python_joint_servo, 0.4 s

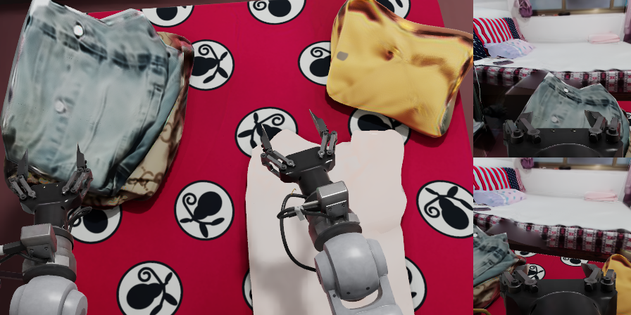R joints -68 76 24 109 9 -28 -2, 576 -172 218, 93 19 -32, 21 -98 4, 83. L joints 71 -78 -21 -114 -16 29 -18, 557 219 224, 95 5 -32, 5 -100 -1, 81. Camera 101 -44 1356, 34 -3 -94, -9 -100 0
right.servo_j([-1.189, 1.321, 0.415, 1.901, 0.166, -0.493, -0.042])
right.gripper.move(0.083)
left.servo_j([1.240, -1.357, -0.363, -1.989, -0.282, 0.500, -0.316])
left.gripper.move(0.081)

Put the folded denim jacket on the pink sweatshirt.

right.servo_j([-1.043, 1.283, 0.289, 1.797, 0.231, -0.529, -0.011])
right.gripper.move(0.076)
left.servo_j([1.154, -1.417, -0.281, -1.930, -0.340, 0.528, -0.561])
left.gripper.move(0.074)
